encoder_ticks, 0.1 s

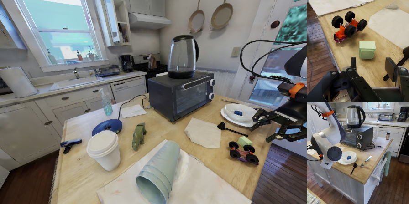R joints -41 14 0 -153 69 119 14, 344 -53 48, 38 75 -54, 89 -45 0, 51. Camera 381 411 351, 71 -53 -47, -63 -77 -7
1585,2212,2052,302,2836,3401,2211,51

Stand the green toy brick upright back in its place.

1610,2235,2079,302,2897,3429,2191,51
